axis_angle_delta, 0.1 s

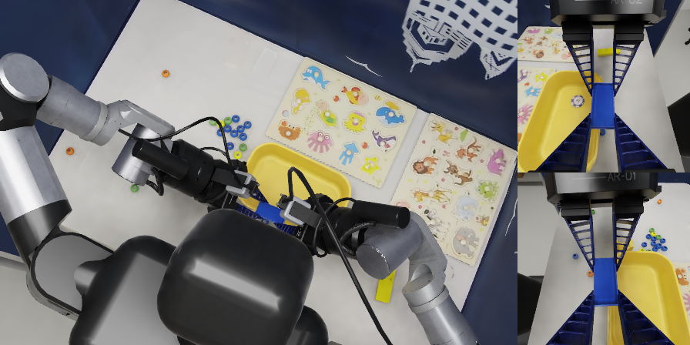R 255 -19 177, -1 74 -67, 100 2 0, 30. L 255 23 176, 4 -82 -57, -100 -5 0, 29. Camera 36 -67 1397, 23 10 -97, 40 -92 0

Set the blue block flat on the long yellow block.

right rotation: -0.65 -0.73 0.22 0.1; gripper: 2.0
left position: 0.0 0.0 0.0; rotation: -0.31 -0.15 -0.94 0.1; gripper: 2.1
